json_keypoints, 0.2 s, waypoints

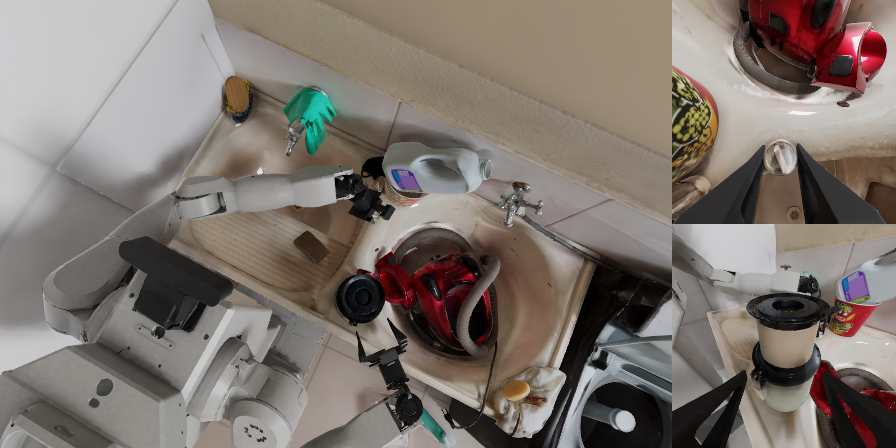R 223 -355 433, 62 75 -23, 77 -64 0, 89. L 548 -212 271, -4 -51 -86, -100 8 0, 37. Camera 202 -247 1549, 20 10 -97, 47 -88 0
{"right": {"points": [148.2, -444.5, 460.3, 180.6, -319.7, 432.6, 264.8, -389.5, 432.6]}, "left": {"points": [552.9, -150.8, 374.1, 519.6, -209.9, 271.1, 576.4, -214.3, 271.0]}}

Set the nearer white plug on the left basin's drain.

{"right": {"points": [148.1, -444.4, 460.4, 180.7, -319.7, 432.6, 264.7, -389.6, 432.5]}, "left": {"points": [544.9, -130.9, 394.2, 514.3, -189.9, 291.1, 564.6, -194.0, 290.9]}}
